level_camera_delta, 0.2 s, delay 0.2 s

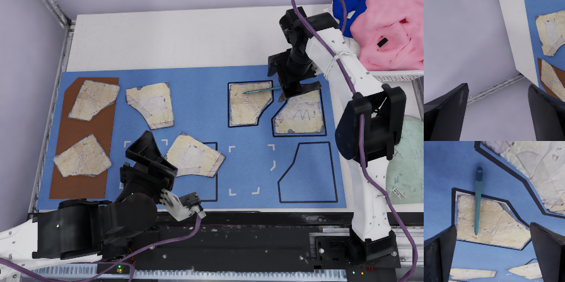R 142 789 444, -2 100 7, 29 7 -96, 81. L -172 590 194, 31 42 85, -27 90 -35, 65. Camera 849, -6 94 33, 100 7 0

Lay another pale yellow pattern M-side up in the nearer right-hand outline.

R467482473525456498507 L500500500500500500501
